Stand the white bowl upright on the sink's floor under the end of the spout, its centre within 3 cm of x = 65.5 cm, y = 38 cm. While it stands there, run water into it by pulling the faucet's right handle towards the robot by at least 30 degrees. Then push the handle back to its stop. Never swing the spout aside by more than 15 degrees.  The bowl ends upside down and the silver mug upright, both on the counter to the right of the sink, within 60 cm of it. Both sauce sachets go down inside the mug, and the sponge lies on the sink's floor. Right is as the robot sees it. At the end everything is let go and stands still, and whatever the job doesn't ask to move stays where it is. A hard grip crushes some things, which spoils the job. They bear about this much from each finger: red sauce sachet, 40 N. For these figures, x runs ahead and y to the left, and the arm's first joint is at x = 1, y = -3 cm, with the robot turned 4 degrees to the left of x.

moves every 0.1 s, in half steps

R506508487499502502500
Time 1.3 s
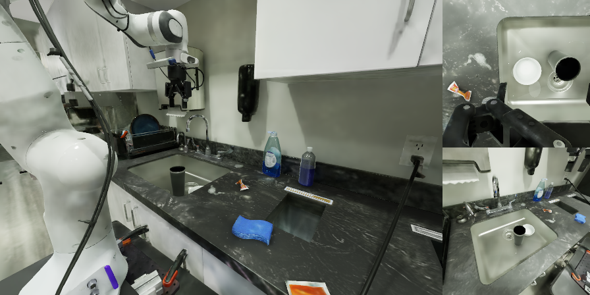C516 R452515444496600497425499566088e410449335

R515514475499506502500
R531530447496510505500
R546544421496516507500
R561558390494520511500
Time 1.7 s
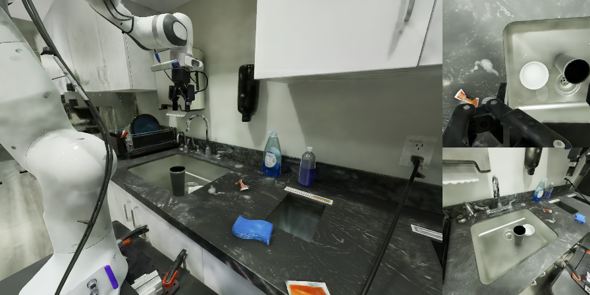C516 R455518440494600495428499570088e410449334

R568568369494524511500
R570572357494526511500
R570576353496526511500
R569578355496524511500
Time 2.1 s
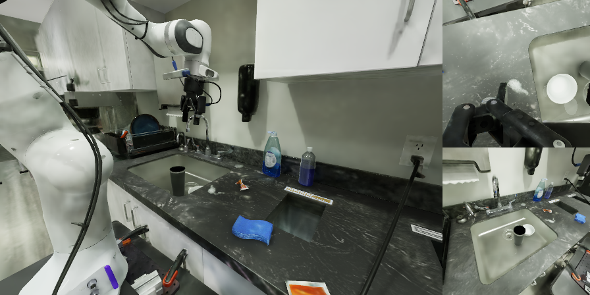C516 R468530419484598491441498581088e409449329

R573580356497524509500
R574580358495524509500
R573580360496524507500
R575580363495524509500
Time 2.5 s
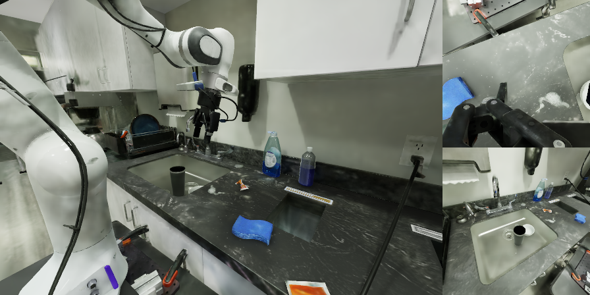C516 R480541397476596490453498588088e409449327

R576580365495524509500
R578582366495526509500
R582584367494524511500
R582586367494524511500
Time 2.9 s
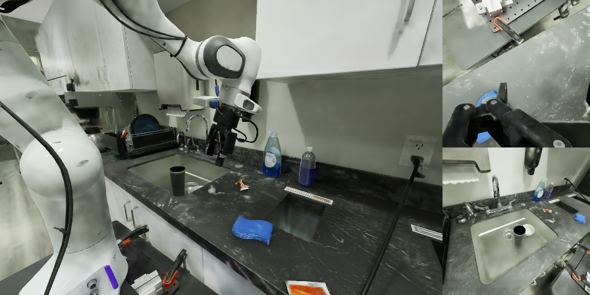C516 R491552376468594491467498594088e413449329

R583586368494524513500
R585586369495524513500
R590582368495524513500
R594580367495524513500
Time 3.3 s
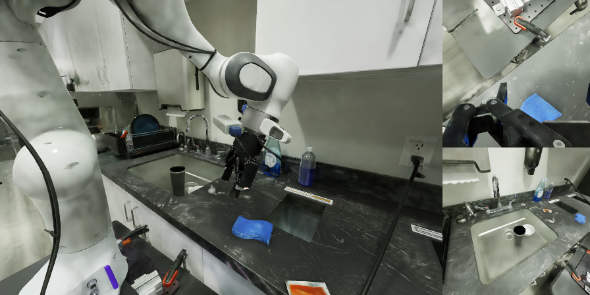C516 R502565356460592495481497598088e425449334

R599578367495524515500
R600580369497524516500
R600582374499526516500
R604584375499526516500
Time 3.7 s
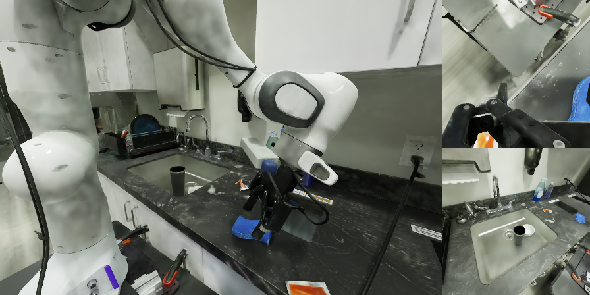C516 R514576335453588500496498600088e443453341

R605586373499526516500
R612582384498524518500
R617578394497524520500
R624564428500520519500
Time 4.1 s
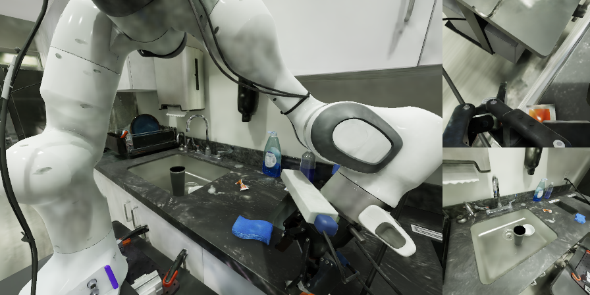C516 R526586319449586505509499600088e464463344

R629556456500516517500
R619538492502510513500
R609524516501504509500
R580510525502502507500
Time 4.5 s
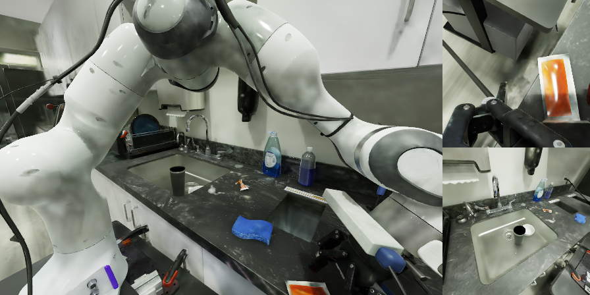C516 R542594313445583508515500599088e481480344

R559500526
R534494518
R520492511501506503500
R511492506501506503500
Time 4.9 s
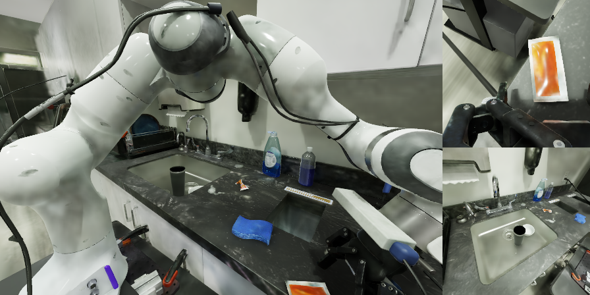C516 R549595316444582507514501599088e485486344

R504492506503506503500
R504492508503506503500
R504492508504506501500
R504494506
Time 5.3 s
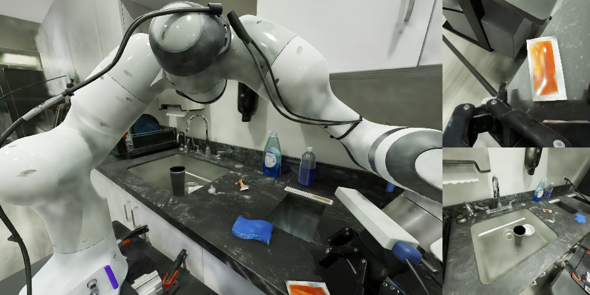C516 R549594316443582508515500599088e485487343

R501496504
hold
hold
hold
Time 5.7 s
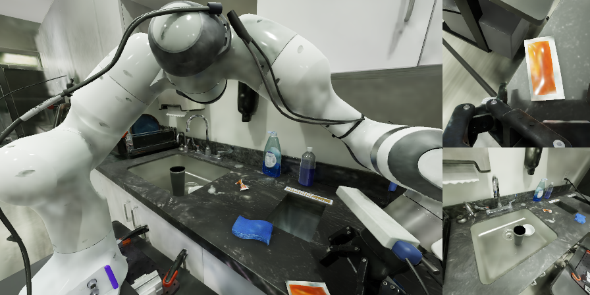C516 R549594317443582510516500599088e486487343

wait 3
R498502499
R494504500500498500500
R489506502500494500500
R484510503500492500500
R482510502498492499500
R481512500498490499500
R480514497498488499500
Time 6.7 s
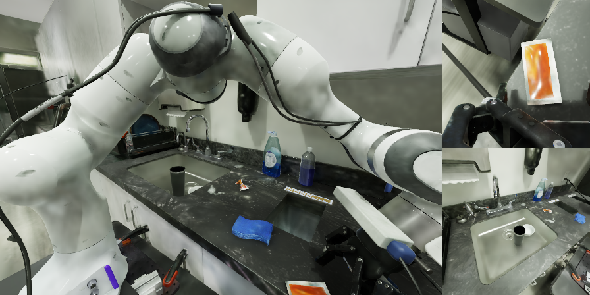C516 R548595318442581510516499599088e486487343

R480516497499486497500
R481518494497486497500
R482520492497486497500
R484520492498486495500
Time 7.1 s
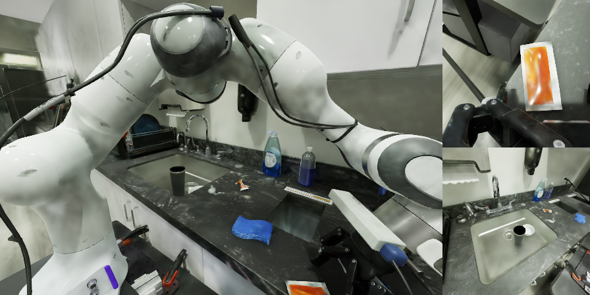C516 R546597319441580509514499599088e485487344

R486522491498488495500
R489522490498488495500
R489522490498488495500
R491522489498488495500
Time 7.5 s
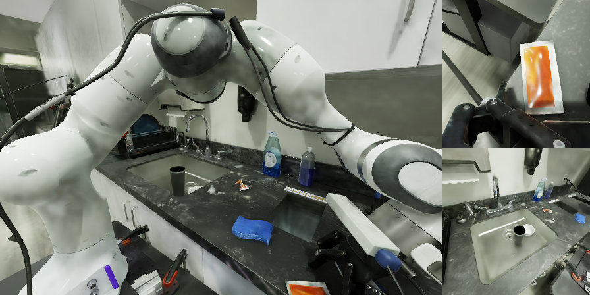C516 R545600319441581509513499599088e486487345

R494524487498490495500
R494522487497490497500
R496524488497490497500
R498526489497490497500
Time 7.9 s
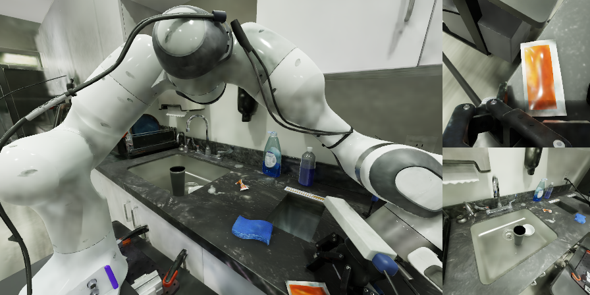C516 R545601319441580509513499599088e486487345

R498526487498490495500
R498526487498490495500
R498526487498490495500
R500500500500500500500
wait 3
R500490500
R500480500
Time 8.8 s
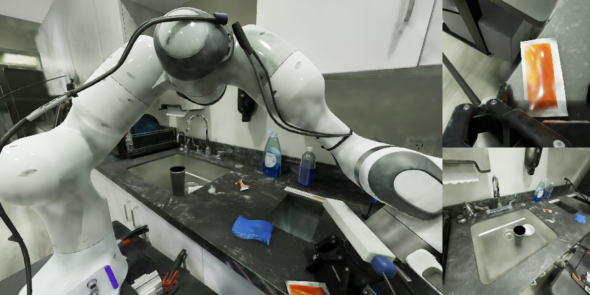C516 R545602320441580508513499599088e486488345

R500480500
R500482500
R499484497
R497486497
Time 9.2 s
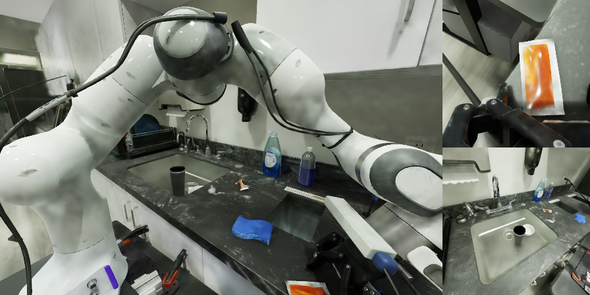C516 R545601320441580509513499599088e486488345

R497488497
R497492497
R497496497
R495500496
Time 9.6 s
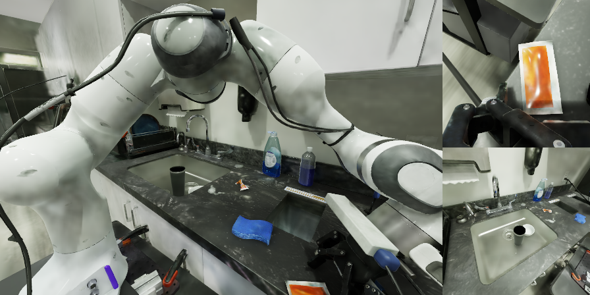C516 R545600320441580509513498599088e485487344

R494502498
R494502498
R494502498
R494502498
hold
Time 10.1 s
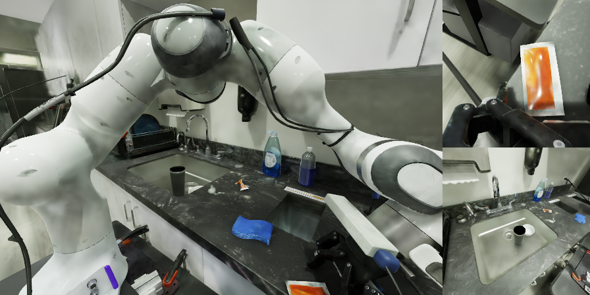C516 R545600319441580509513499599088e485487344

hold
hold
hold
hold
R502500501500500500460
